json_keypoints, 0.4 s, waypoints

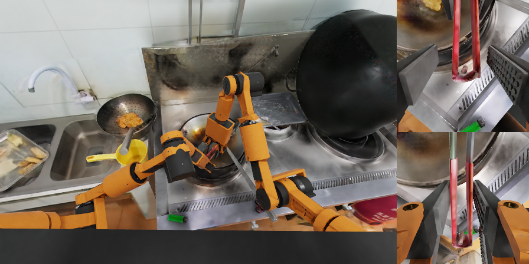R 455 -79 221, -2 4 -100, -62 -78 -2, 24. L 414 -41 221, 33 -27 -91, -64 -77 0, 54. Base. Camera 59 0 858, 62 -3 -79, 0 -100 4
{"right": {"points": [457.9, -83.6, 341.2, 468.8, -61.4, 221.7, 441.2, -96.3, 221.0]}, "left": {"points": [374.5, -8.3, 329.3, 390.3, -69.2, 220.7, 437.4, -12.4, 220.8]}, "base": [0.0, 0.0, 0.000]}

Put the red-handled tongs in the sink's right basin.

{"right": {"points": [458.1, -85.3, 340.7, 461.3, -72.8, 221.0, 448.9, -88.4, 220.7]}, "left": {"points": [374.1, -9.7, 324.9, 406.7, -51.2, 216.6, 419.5, -35.7, 216.4]}, "base": [0.0, -0.1, 0.000]}
